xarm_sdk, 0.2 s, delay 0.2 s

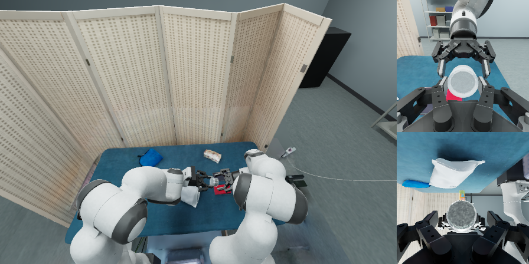R 398 -206 199, -7 94 -34, -100 -8 0, 85. L 397 -166 208, 6 -94 -35, -100 -7 1, 50. Camera -83 -70 1144, 70 -2 -71, -2 -100 1
right.set_servo_cartesian([397.5, -205.7, 198.7, -179.9, 69.9, -85.4])
right.set_gripper_position(849)
left.set_servo_cartesian([396.6, -166.4, 207.8, 178.1, -69.6, -84.1])
left.set_gripper_position(504)

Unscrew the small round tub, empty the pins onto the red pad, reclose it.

right.set_servo_cartesian([397.5, -205.7, 198.7, -179.9, 69.9, -85.5])
right.set_gripper_position(850)
left.set_servo_cartesian([394.7, -164.4, 213.1, 178.2, -70.0, -84.0])
left.set_gripper_position(106)
